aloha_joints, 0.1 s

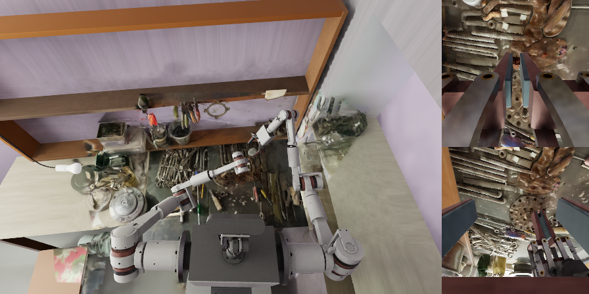R joints 164 -90 -98 -52 37 121 92, 608 -126 226, -3 39 -92, -93 -35 -12, 78. L joints -133 -109 154 -84 -16 105 6, 542 -56 149, 34 -9 -94, -92 -23 -31, 7. Camera -122 29 1351, 55 2 -83, 2 -100 -1
[-2.326, -1.906, 2.692, -1.462, -0.272, 1.836, 0.110, 0.09, 2.869, -1.577, -1.715, -0.900, 0.640, 2.105, 1.598, 0.99]

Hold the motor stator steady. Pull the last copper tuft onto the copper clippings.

[-2.182, -1.917, 2.789, -1.359, -0.105, 1.682, 0.107, 0.00, 2.859, -1.583, -1.714, -0.902, 0.642, 2.105, 1.602, 1.00]
